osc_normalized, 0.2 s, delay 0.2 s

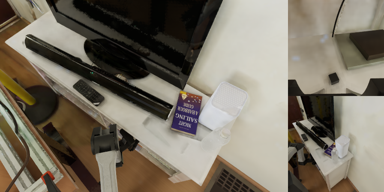R 357 192 -277, 91 -24 -34, -25 -97 2, 42. Camera 145 20 777, 38 25 -89, 58 -81 2

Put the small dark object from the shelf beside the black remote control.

[0.059, -0.003, -0.029, 0.008, -0.008, 0.001, -0.13]
